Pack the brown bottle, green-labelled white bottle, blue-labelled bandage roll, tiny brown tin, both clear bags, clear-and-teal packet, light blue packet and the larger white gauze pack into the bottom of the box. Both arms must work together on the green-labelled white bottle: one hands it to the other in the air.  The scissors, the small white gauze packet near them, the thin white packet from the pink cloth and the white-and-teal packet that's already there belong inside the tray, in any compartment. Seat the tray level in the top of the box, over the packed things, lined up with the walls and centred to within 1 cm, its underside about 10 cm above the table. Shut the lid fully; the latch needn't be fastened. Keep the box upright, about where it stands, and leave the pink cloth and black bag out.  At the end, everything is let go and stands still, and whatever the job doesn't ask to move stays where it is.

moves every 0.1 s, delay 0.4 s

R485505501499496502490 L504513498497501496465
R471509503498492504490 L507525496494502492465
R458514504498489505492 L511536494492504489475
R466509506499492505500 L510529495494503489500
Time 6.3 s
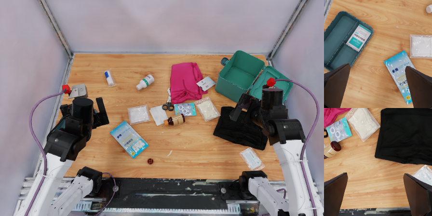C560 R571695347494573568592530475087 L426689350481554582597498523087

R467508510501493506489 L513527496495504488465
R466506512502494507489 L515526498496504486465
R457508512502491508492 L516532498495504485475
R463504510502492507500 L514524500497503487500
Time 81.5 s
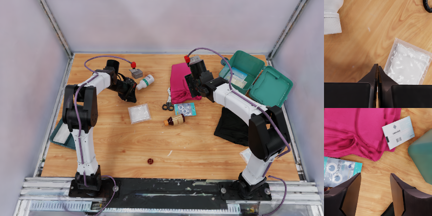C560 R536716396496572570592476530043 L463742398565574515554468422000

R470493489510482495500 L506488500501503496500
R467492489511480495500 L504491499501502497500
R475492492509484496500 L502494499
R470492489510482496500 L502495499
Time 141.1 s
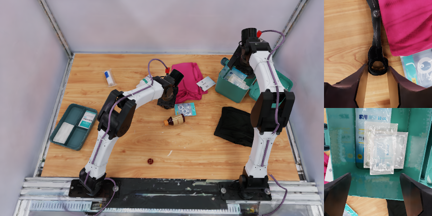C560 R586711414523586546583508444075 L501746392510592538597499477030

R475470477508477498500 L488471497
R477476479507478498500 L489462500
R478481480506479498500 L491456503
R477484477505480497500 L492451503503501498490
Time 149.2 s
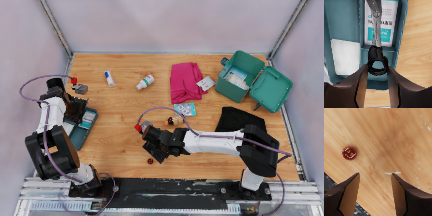C560 R491736327465589529562498579049 L400727363504594534597505475030

R488499501 L475510486496506495490
R491496505500503502500 L479509489497504495490
R491495505500503502500 L480510489497504495490
R492496505500503502500 L484512490497505495490
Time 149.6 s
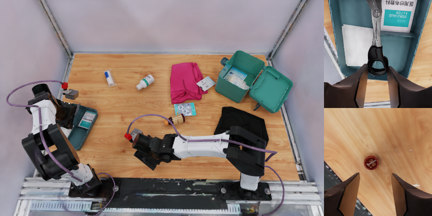C560 R482740320463589525554500584049 L389728357504595532596505473030

R492496505500503502500 L488516492497504494490
R492496505500503502500 L489521492497503494490
R493496505500503501500 L498527495497503494490
R493496505 L503530499498503494490
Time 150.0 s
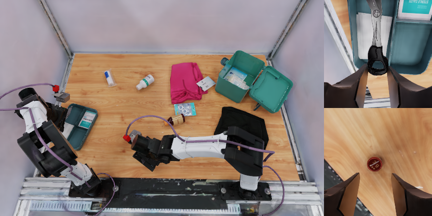C560 R482740320462589525554500584049 L381728354503595531596506472030

R494496505 L505527500499502495490
R494496505 L507529498499501494490
R494497505 L509530496498500494490
R494497505 L509531496498500493490
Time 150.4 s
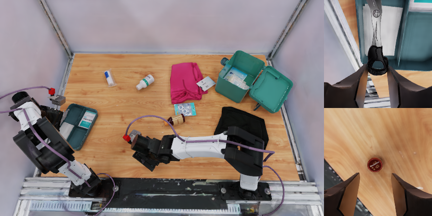C560 R481740320462589525554500584049 L376731352504595529595505470030

R494497505 L509529496498500493490
R494497505 L509527496498500493490
R494497505 L509526496498500494490
R495498504 L510527495498500493490
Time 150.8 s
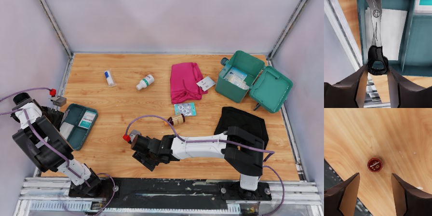C560 R481740321462589525554500584049 L375734353504595530595506469030

R499501503 L510527494497500493490
R503503501 L511525494497500493490
R504503501 L511522494497500493490
R504503501 L511520493497500493490
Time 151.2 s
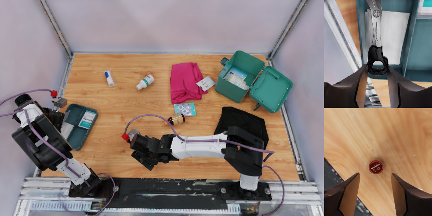C560 R479739321460588525554501584049 L374736354504595531595506469030

R504503501 L512520492497500493490
R504503501 L512520492497500493514
R504503501 L512520492497500493514
R504503502 L512519492496500493513
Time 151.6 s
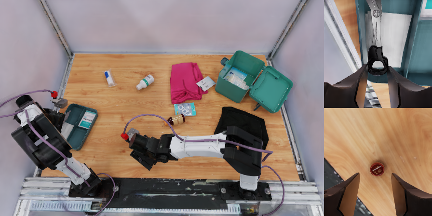C560 R478738321460588525555501583049 L374738354504595531595507469030

R504503501 L512519492496500493500
R504502501 L511517493496500493500
R503501500 L509513494497500494500
R503501501 L509512494498500495500
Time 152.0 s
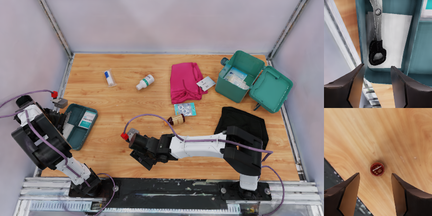C560 R478739321460588525555501583049 L374739354504595532595507469042

R503501501 L509512494498500495500
R503501501 L509513494498500495500
R503501501 L509512494498500495500
R503500501 L509512494498500495500
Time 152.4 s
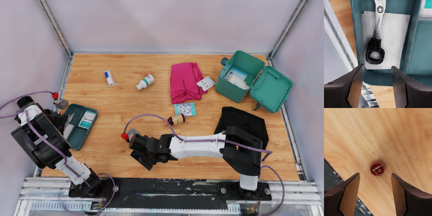C560 R479739321461588525555501583049 L375740354505595530595505469043

R502500501 L509512494498500495500
L509512494498500495500
L509512494498500495500
L509512494498500495500
L509512494498500495500
L509512494497500495500
L509512494497500495500
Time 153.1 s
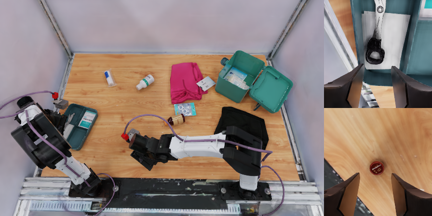C560 R479739321461589525556501583049 L375740354505595531595505469043

L509512494497500495500
R501506501 L510497494498499495500
R502511501 L512482494499499495500
R502514501 L513473493499499495500
R502517501 L517460494502497495500
R502520501 L516450497506496497500
R504521500 L517454497506495497500
R504522500 L524458496508493495500
R504521500 L530461495509491494500
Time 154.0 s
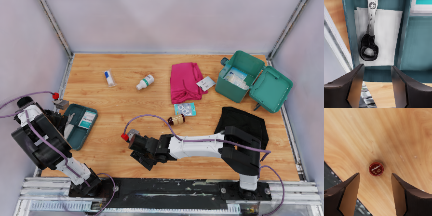C560 R479740321462589525556500583049 L377737352508595529595502469043

R503518501 L530468495509492493500
R503517501 L535468494511491493500
R503517501 L540473492512490491500
R504516500 L540480491510490491500
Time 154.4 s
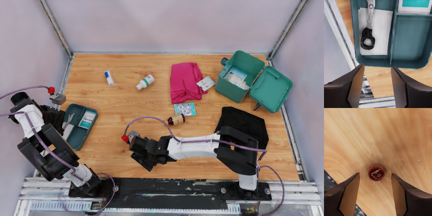C560 R479744321462589525556500583049 L380724352506593537596505472043

R505515500 L542478492511490490500
R507515499 L541477494512490490500
R509515499 L537481495511490490500
R509514499 L535483495510491491500
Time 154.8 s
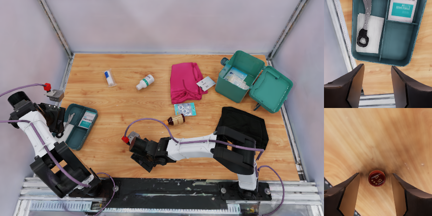C560 R478747321461589526556501583049 L387713350502587550598508481043

R510514498 L531486496508491491500
R510514498 L527489496506492491500
R510514498 L522492496505493492500
R510514498 L517495497503493492500
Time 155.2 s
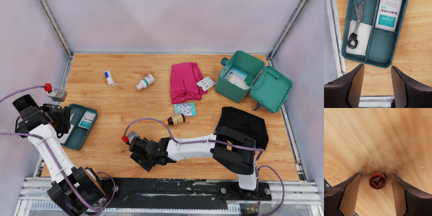C560 R477747322460588526556501583049 L397704348500578562599508490043

R510514498 L514498497502494493500
R510514498 L510501498500495494500
R510511497498499497500 L506504498499496496500
R511508497498499496500 L503506499498497496500
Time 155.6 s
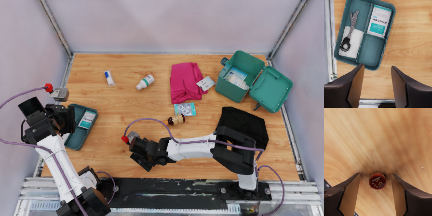C560 R477747322460588527556501583049 L404698347499572570600505496043

R511508497498499496500 L501507499497497497500
R511505496498499496500 L500506499497498498500
R511502497498499496500 L500506499497498498500
R511502497498499496500 L500506499497498498500
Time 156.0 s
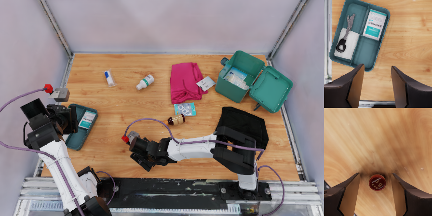C560 R477747322458587527556501583049 L407696346499569573600502499043

R511502497498499496500 L500506499497498498500
R511502497498499496500 L500506499497498498500
R511502497498499496460 L500506499497498498500
R511502496498499496460 L499506500497498498500
R511502496498499496463 L499505500498498499500
R510502495498499497477 L499505500
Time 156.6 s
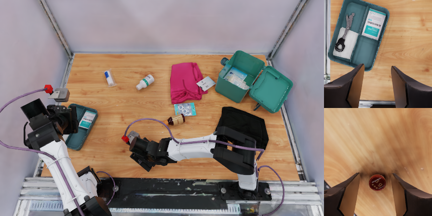C560 R477747322458587527556501583049 L407696346500569572600501499043

R510502495498499497477 L499504499
R510502495498499497477 L499502500
R510502495498499497490 L498501500
R510502495498499497490
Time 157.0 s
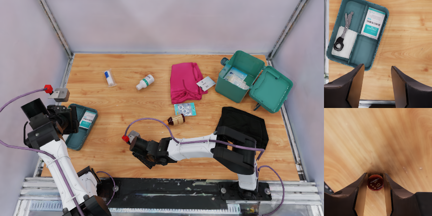C560 R477747323459587528556501583025 L407697346500570572600500500043

R510502495498499497490
R510502495498499497490
R510502495498499497490
R509502495498499497490
R509502495498499497490
R508502496498499497490
R507502496498499497490
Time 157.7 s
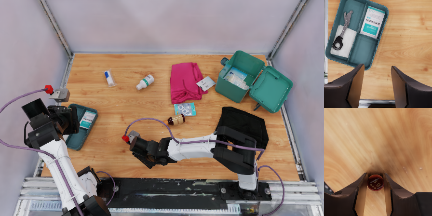C560 R477747323459587528556501583025 L407698346500570571600500500043

R507502496498499497490
R507502496498499497490
R507502496498499497490
R507502496498499497490
